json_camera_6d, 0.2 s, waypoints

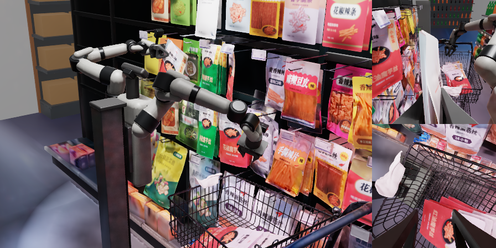R 241 126 1621, -4 63 77, 87 40 -29, 39. L -83 -342 2083, 62 33 -71, -78 21 -59, 14. Base. Camera 1768, 0 -94 -34
{"right": {"position": [0.241, 0.126, 1.621], "rotation": [0.489, -0.663, 0.567, 0.871, 0.399, -0.286], "gripper": 0.039}, "left": {"position": [-0.083, -0.342, 2.083], "rotation": [0.041, -0.921, -0.388, -0.782, 0.212, -0.586], "gripper": 0.014}, "base": [0.000, 0.000, 0.000]}

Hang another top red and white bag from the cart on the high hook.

{"right": {"position": [0.244, 0.170, 1.588], "rotation": [0.560, -0.637, 0.530, 0.829, 0.435, -0.352], "gripper": 0.040}, "left": {"position": [-0.083, -0.343, 2.082], "rotation": [0.040, -0.920, -0.389, -0.783, 0.213, -0.584], "gripper": 0.000}, "base": [0.000, 0.000, 0.000]}
